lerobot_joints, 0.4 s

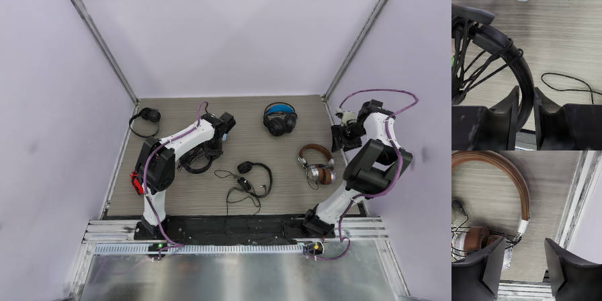R joints -29 105 87 -60 -9 -33, 318 -478 114, 26 3 -97, 8 -100 -1, 50. L joints -39 115 94 -66 -16 -38, 302 94 85, 21 18 -96, 2 -98 -18, 15. Camera -117 14 855, 51 2 -86, -1 -100 -2
{"right_j1.pos": -29.3, "right_j2.pos": 104.7, "right_j3.pos": 86.9, "right_j4.pos": -60.1, "right_j5.pos": -8.6, "right_j6.pos": -33.0, "right_grip.pos": 56, "left_j1.pos": -38.5, "left_j2.pos": 115.0, "left_j3.pos": 94.0, "left_j4.pos": -66.0, "left_j5.pos": -15.7, "left_j6.pos": -38.1, "left_grip.pos": 17}

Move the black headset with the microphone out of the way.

{"right_j1.pos": -29.3, "right_j2.pos": 104.7, "right_j3.pos": 86.9, "right_j4.pos": -60.1, "right_j5.pos": -8.6, "right_j6.pos": -33.0, "right_grip.pos": 56, "left_j1.pos": -38.0, "left_j2.pos": 117.0, "left_j3.pos": 87.2, "left_j4.pos": -56.7, "left_j5.pos": -18.6, "left_j6.pos": -39.5, "left_grip.pos": 0}
